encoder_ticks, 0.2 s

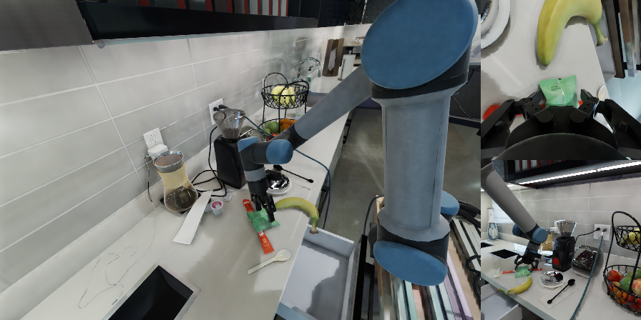R joints -195 -72 122 -117 -82 109, 414 64 22, -33 23 -92, -75 53 40, 85. Camera 228 529 607, 43 -72 -55, -88 -47 -7
-171,1223,3433,720,1116,3286,85

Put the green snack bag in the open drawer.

-154,1212,3493,624,1104,3309,85
